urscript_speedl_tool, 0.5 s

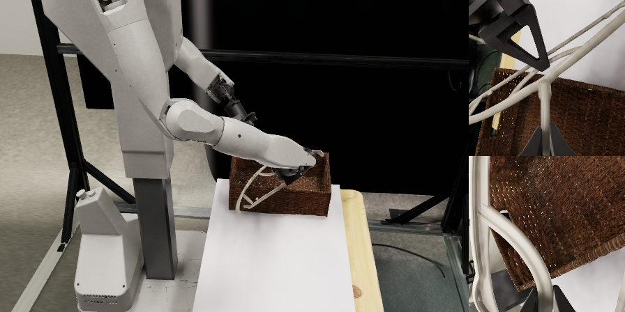R 147 1068 1459, -35 67 65, 50 72 -48, 10. L 71 984 1533, 52 69 -50, -83 54 -12, 5. Base. Camera 1277, 0 56 83, 100 0 0

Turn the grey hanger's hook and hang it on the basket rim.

speedl(in_tool([-0.002, -0.001, 0.000, 0.00, 0.00, 0.00]), a=5) # right
rq_move(255) # right
speedl(in_tool([0.001, -0.003, 0.000, 0.00, 0.01, -1.05]), a=5) # left
rq_move(255) # left
set_base([0.000, 0.000, 0.000])
